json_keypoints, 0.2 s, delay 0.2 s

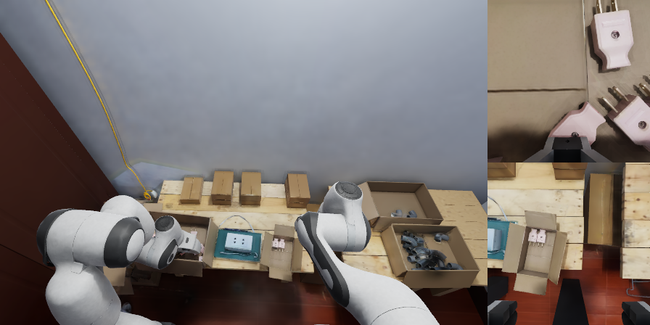R 331 -303 309, 0 2 -100, 2 -100 -2, 78. L 340 258 31, 1 0 -100, -7 -100 0, 0. Camera -41 -50 1140, 63 3 -77, 5 -100 0
{"right": {"points": [331.0, -305.7, 428.8, 329.6, -254.4, 309.8, 332.1, -352.4, 307.9]}, "left": {"points": [338.7, 258.1, 151.2, 338.9, 247.8, 31.2, 340.3, 267.8, 31.2]}}

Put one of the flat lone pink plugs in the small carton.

{"left": {"points": [356.0, 278.6, 146.9, 353.2, 268.8, 26.9, 357.8, 288.3, 26.9]}}
